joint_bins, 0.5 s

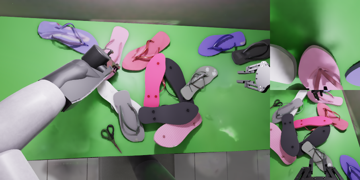R joints 82 79 -91 -105 41 23 60, 381 -222 288, 10 56 -82, 98 -18 0, 21. L joints -76 36 120 -73 98 -30 5, 471 171 40, 23 -25 -94, 73 69 0, 33. Camera 302 203 848, 7 -15 -99, -1 -99 15

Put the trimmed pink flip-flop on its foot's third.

128 128 128 128 128 128 128 78 125 130 128 124 128 125 127 0
